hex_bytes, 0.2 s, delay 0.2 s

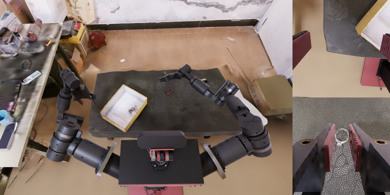R 107 1265 876, -26 83 50, 88 0 47, 18. L -433 1082 548, 2 100 2, 100 -2 5, 86. Camera 1327, -2 88 48, 100 2 0

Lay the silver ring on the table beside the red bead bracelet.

7C27FA867800800800D6B800800800800800800000
